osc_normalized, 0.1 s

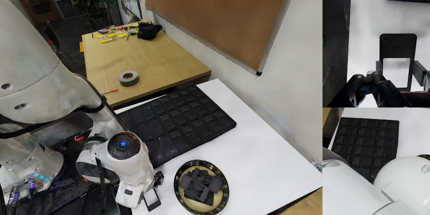R 305 -284 59, 0 0 -100, 100 -8 0, 51. Camera 304 -496 696, 31 63 -71, 85 -52 -10

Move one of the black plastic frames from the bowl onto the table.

[-0.005, 0.001, -0.069, 0.002, 0.002, -0.013, 0.20]
